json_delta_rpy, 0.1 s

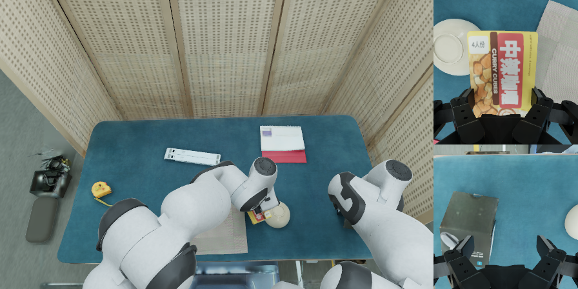R 346 -488 183, -1 0 -100, -1 100 0, 85. L 384 -144 112, -3 0 -100, -37 93 1, 70. Camera 50 -13 1170, 50 2 -87, 0 -100 -2

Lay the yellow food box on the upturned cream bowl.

{"left": {"position": {"x": -1.2, "y": -2.7, "z": -1.0}, "rotation": {"roll": 0.2, "pitch": 0.2, "yaw": 0.1}, "grip": 0.35}}
